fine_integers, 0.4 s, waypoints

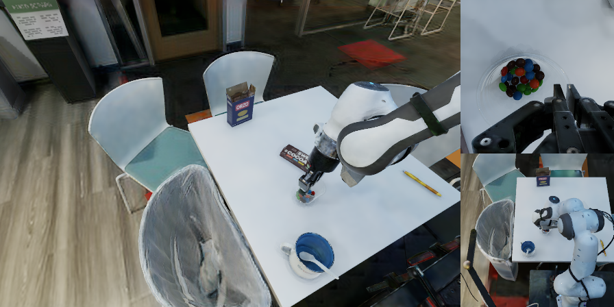R 512 192 83, -6 22 -97, -26 94 23, 10. Camera 286 562 672, 59 -29 -76, -43 -90 2
51180,19192,8281,4141,-30597,-3568,982

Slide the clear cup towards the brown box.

51055,19216,8276,4115,-30607,-3536,985
